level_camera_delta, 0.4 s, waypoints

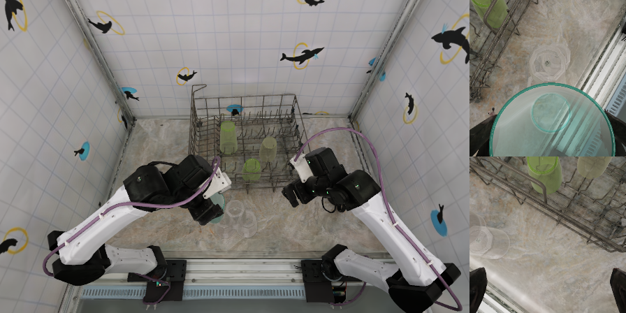R 183 704 377, -31 83 47, 83 0 56, 95. L -73 657 300, 43 87 25, 51 -1 -86, 76. Camera 971, -1 82 57, 100 2 0

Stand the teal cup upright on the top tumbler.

R500500500500500499501 L549508532500498501495
